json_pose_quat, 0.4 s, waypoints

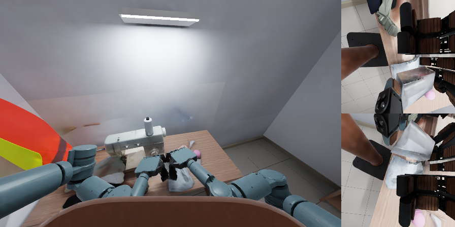R 324 -16 157, -37 4 -93, -93 -3 37, 98, tips -75 -57 119, -102 -166 116, -80 -183 111, -14 -82 61, 5 -92 52. L 315 45 145, -29 -35 -89, 88 26 -39, 70, tips -68 68 110, -94 164 114, -59 151 113, -12 82 59, 8 92 53. Base. Camera 54 0 711, 84 0 -55, 0 -100 -1
{"right": {"position": [0.324, -0.016, 0.157], "rotation": [0.119, 0.704, -0.684, -0.150], "gripper": 0.098, "thumb": [-0.075, -0.057, 0.119], "index": [-0.102, -0.166, 0.116], "middle": [-0.080, -0.183, 0.111], "ring": [-0.014, -0.082, 0.061], "little": [0.005, -0.092, 0.052]}, "left": {"position": [0.315, 0.045, 0.145], "rotation": [0.021, -0.560, -0.795, 0.233], "gripper": 0.070, "thumb": [-0.068, 0.068, 0.110], "index": [-0.094, 0.164, 0.114], "middle": [-0.059, 0.151, 0.113], "ring": [-0.012, 0.082, 0.059], "little": [0.008, 0.092, 0.053]}, "base": [0.000, 0.000, 0.000]}

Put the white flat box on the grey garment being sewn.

{"right": {"position": [0.325, -0.020, 0.160], "rotation": [0.118, 0.706, -0.681, -0.153], "gripper": 0.107, "thumb": [-0.075, -0.056, 0.119], "index": [-0.104, -0.170, 0.115], "middle": [-0.082, -0.186, 0.110], "ring": [-0.014, -0.082, 0.062], "little": [0.005, -0.092, 0.053]}, "left": {"position": [0.315, 0.044, 0.146], "rotation": [0.020, -0.560, -0.794, 0.235], "gripper": 0.066, "middle": [-0.059, 0.150, 0.113], "little": [0.008, 0.092, 0.054]}}
